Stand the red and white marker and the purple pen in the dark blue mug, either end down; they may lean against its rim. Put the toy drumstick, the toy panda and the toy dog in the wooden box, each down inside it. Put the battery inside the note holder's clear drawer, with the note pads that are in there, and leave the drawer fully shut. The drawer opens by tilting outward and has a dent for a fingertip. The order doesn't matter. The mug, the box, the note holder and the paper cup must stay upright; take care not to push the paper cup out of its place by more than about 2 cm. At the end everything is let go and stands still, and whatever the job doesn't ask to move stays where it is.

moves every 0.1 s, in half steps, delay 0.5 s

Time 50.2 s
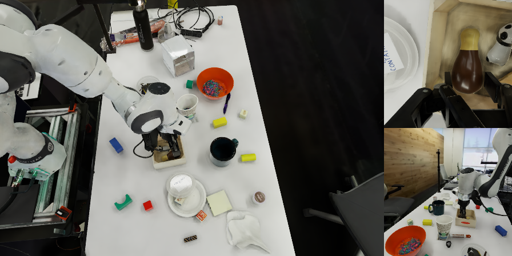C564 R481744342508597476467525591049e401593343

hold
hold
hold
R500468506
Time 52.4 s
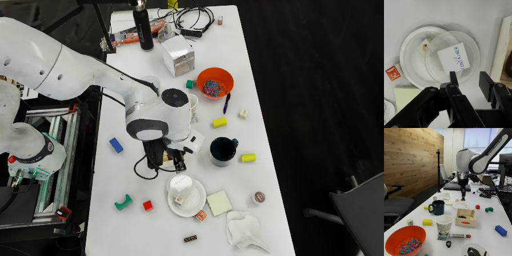C564 R487718313495597478469519593034e392587333

R551536421511500515500
R551538421511502515500
R550540423511502515500
R550542423511502515500
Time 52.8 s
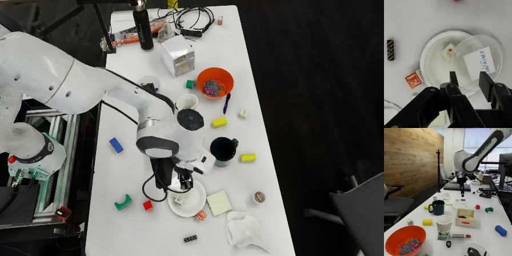C564 R491719300488597480470515594034e399591329

R550546423511500515500
R550550423511500515500
R548554427512500513500
R543548452511500511500
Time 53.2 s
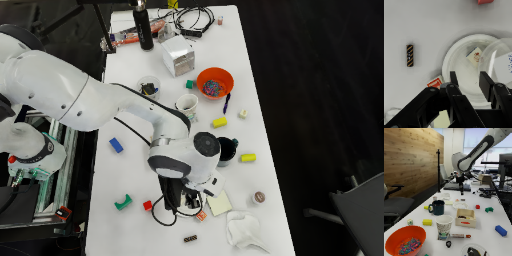C564 R494721286481597482471512595034e406598324

R539550462512500509500
R535548471512500509500
R533544472512500509500
R531542476510498506500
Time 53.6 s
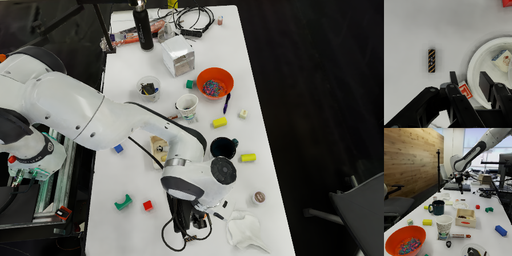C564 R498724273475595484473508596034e413606319

R526544482510498506500
R523544492511498504500
R520542499511498504500
R519540501509498504500
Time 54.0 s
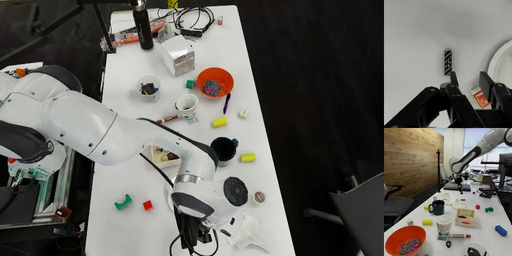C564 R500728265470595486474506596034e418615315

R516538502509498504500
R516538502509498504500
R514536503509498504500
R514530508510496502500
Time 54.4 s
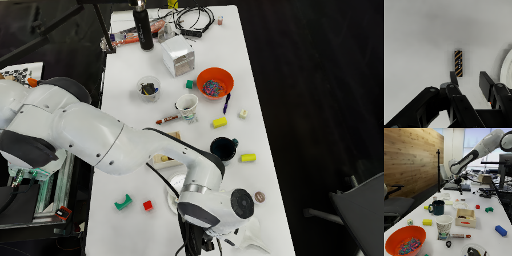C564 R501732261468594487475504597034e421621312

R513526510510496502500
R512522513510496502500
R512522513510498502500
R511522515508498501500
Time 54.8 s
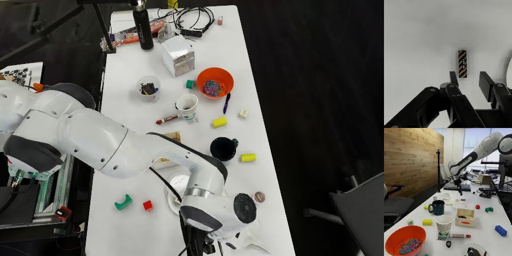C564 R502734260467594488475504597034e422624311

R512520509506498500500
R509514506
R506506502
hold
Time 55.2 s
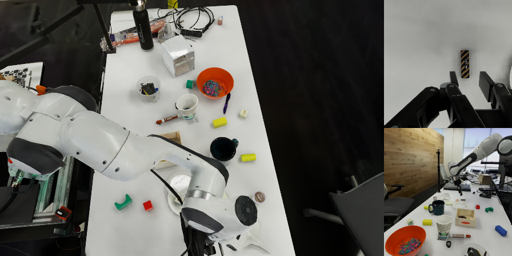C564 R502735260467594489475502597034e423626311

R501496503
R499494502
R497496503
R496498500
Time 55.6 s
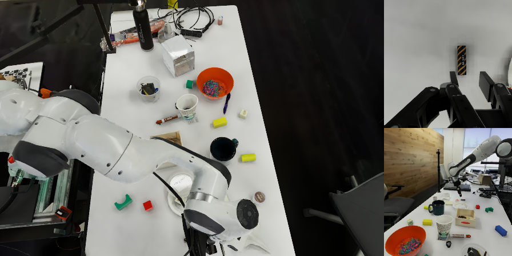C564 R503738261467594492474499597034e424629310

R496498500
R496498500
R495498502
R497498503
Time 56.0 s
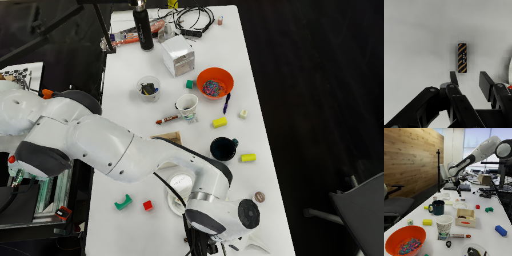C564 R504737261467594491474500596034e424629311

R497498503
R489518500
R484532498
R482538497
R487542495
R492540493
R497538492
R499532491
R501530492
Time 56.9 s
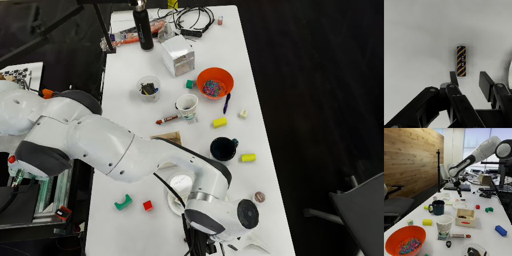C564 R502740261465593492474499597034e424629311

R501530492
R504528491
R504528491
R504526491
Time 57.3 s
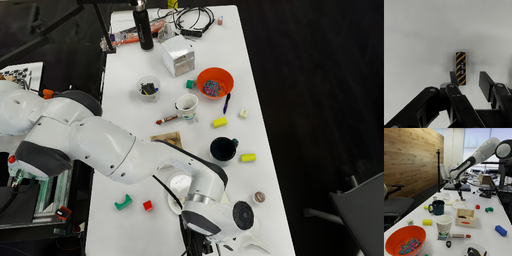C564 R499744261464593492474499597034e424630311

R506522491
R507518492
R507516492
R509514493
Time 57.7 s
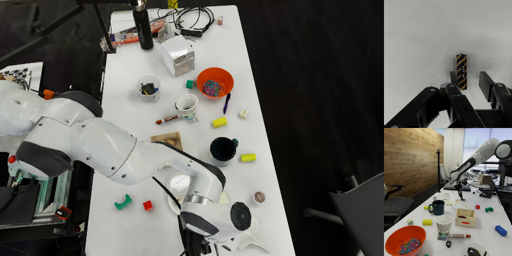C564 R498746261464593492474499596034e424630310

R509514493
R509514493
R507512494
R503508497
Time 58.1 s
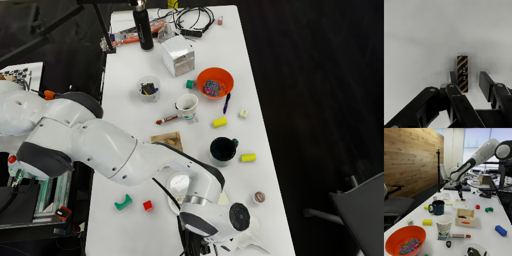C564 R498747261464593492474499596034e424631310

R502504501
hold
R501498503
hold
hold
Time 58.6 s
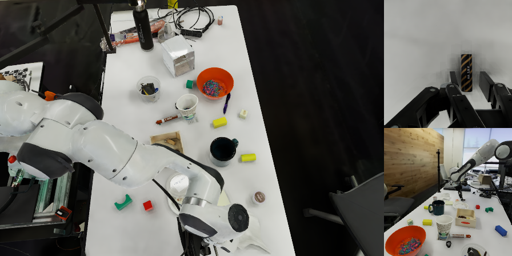C564 R499749259466594491474500596034e424631310

hold
R499498502500498500466
R499498502500498500466
R499498502500498500469
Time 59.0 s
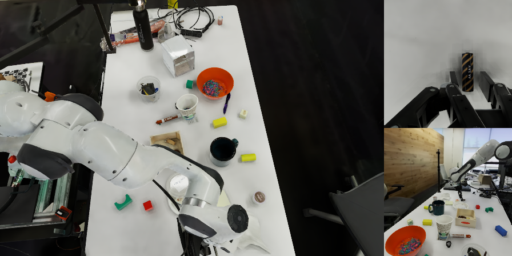C564 R499749260467594491474500597034e424631310

R497498501500498500479
R496500499499498502486
R496500499499498502486
R496500499499498502486
R496500499
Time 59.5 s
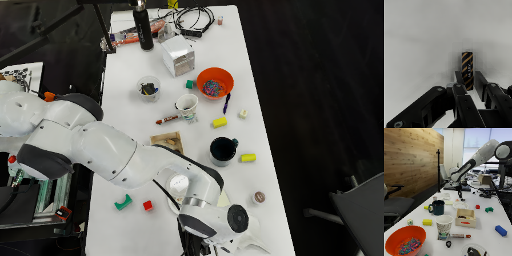C564 R500749260467594492474499597014e424631310

R496500499
R496500499
R496500499
R496498499
R496500499
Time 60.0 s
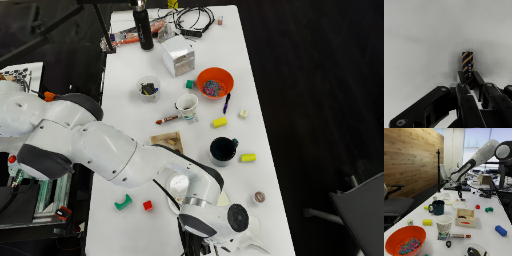C564 R500749260467594491474500596014e424631310

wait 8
R509466506
R520434510500502500490
R528412533498508495490
R534398556497516490490
R530408581496520490490
R519424598498524488490
R510440605498524488490
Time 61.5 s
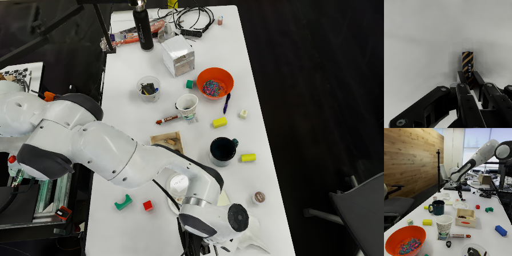C564 R499748260466593491473499596014e424629310

R505450607498526488490
R505454605499526487490
R507458606500526485490
R510460605500526485490
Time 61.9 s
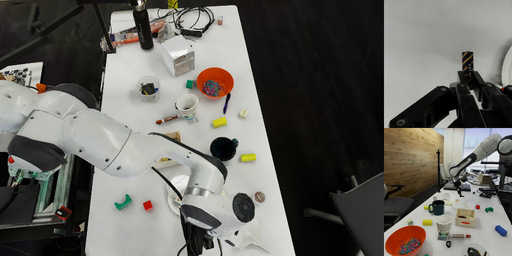C564 R503735267468594491478502598014e422623314

R510460605498526484490
R510462605498526484490
R509462607498526482490
R509462607498526482490
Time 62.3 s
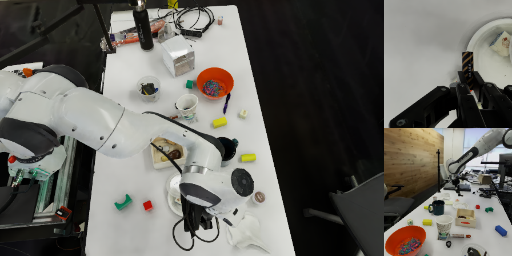C564 R502729281470595492488505599014e419614320

R508464604498526482490
R508464604500526483490
R508464604500526483490
R510466605500526485490
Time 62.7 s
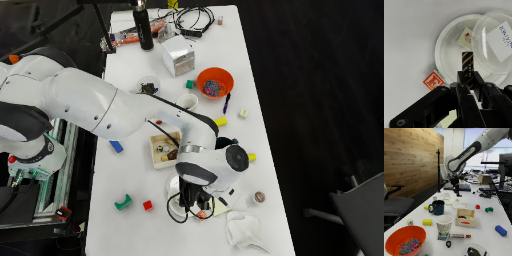C564 R502725296473596492497507600014e415608325

R510466605500526485490
R511466608500526483490
R512468606500528483490
R512468606500528483490
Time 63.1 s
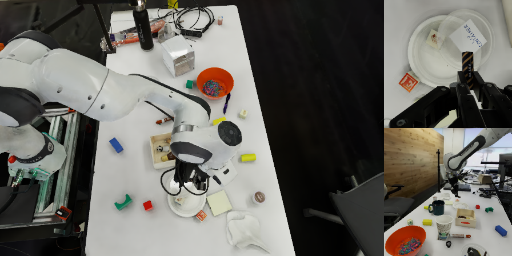C564 R502721310477597493507509599014e411602331

R512468606500528483490
R512468606500526483490
R511468608500526485490
R511468608501526486490
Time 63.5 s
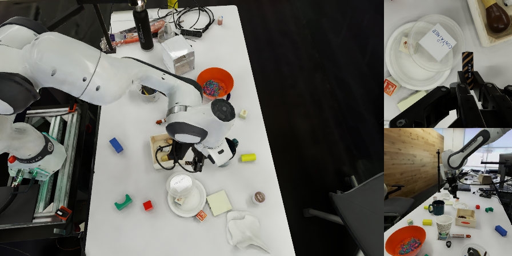C564 R501718325480598493516511598014e407598335

R512468606501526486490
R512470604500526483490
R512470604500526483490
R511470603500526483490
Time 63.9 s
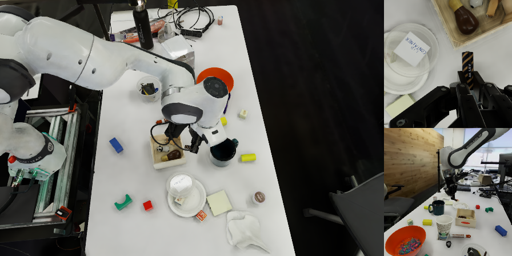C564 R500715339484598492527512596014e404595340

R511470603500526485490
R511470603500526485490
R513472602500526485490
R513472602498524484490
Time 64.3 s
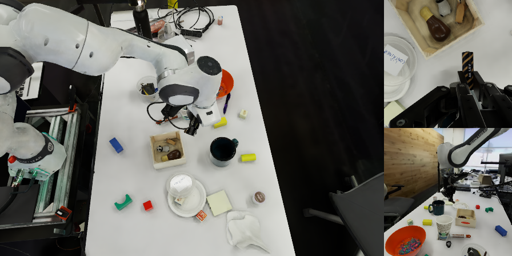C564 R500712354488599492536512592014e401593344

R514472600498524484490
R516472601498524484490
R518472602498524484490
R521472603498524484490
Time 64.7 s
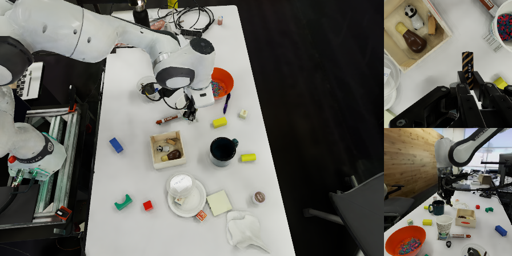C564 R499710367491599492545511589014e399592348

R523472604498524484490
R524474607498524484490
R526478609497524486490
R527482610499526487490
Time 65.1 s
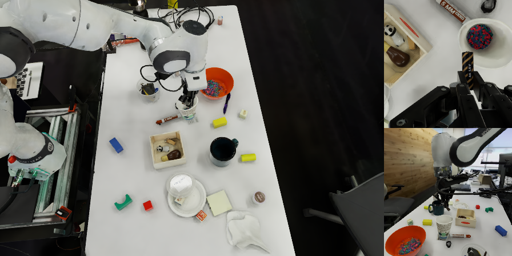C564 R496709383495599491555510583014e397592353

R527486612498526488490
R526488609496526488490
R523488610496524490490
R522488612496524490490
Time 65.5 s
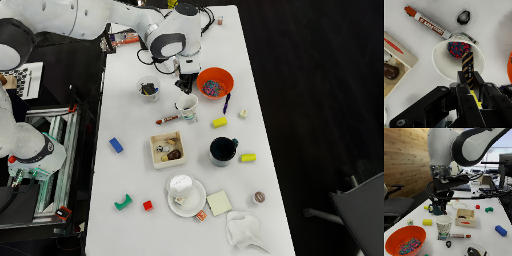C564 R495706397500599489563508577014e396592357

R522490612496524490490
R522492612496524490490
R521494610497524490490
R522496584499520491490
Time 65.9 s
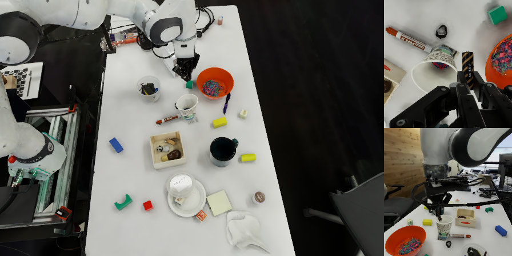C564 R494704411504599488571506571014e396594362

R524498576499518491490
R523498567497518492490
R522498565497516492490
R519498561497514492490
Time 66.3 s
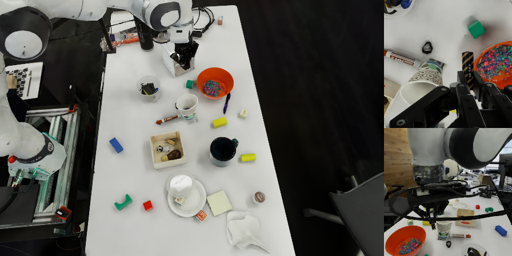C564 R493704426506599486577504564014e397598368

R519500555498512493490
R518500548498512493490
R518500542498512493490
R518500537498510495490
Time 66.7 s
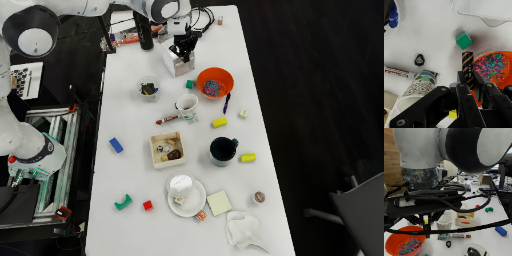C564 R493704434508598484581503559014e398602373

R516500536500510496490
R516500536500510496490
R516500536500510496490
R516498530500508496490
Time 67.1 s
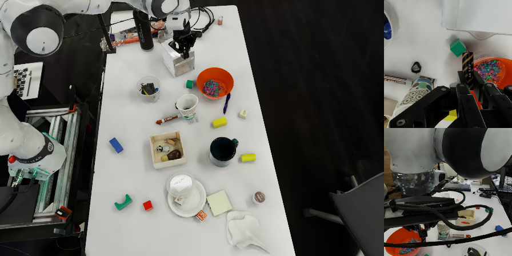C564 R492705439509598483583502556014e399604376

R518496526500506496490
R517494522500506496490
R518492520500506496490
R516492519500506496490
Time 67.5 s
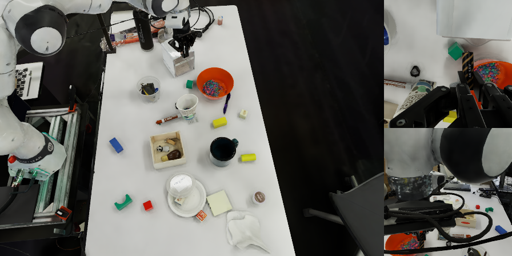C564 R492706442509598483584502554014e399606377

R515494521500506496490
R513494520
R513494516
R509494510
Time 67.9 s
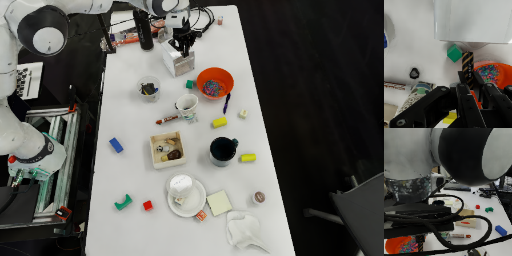C564 R492707443509598483584502554014e399607378

R507494503
R503496499
hold
hold
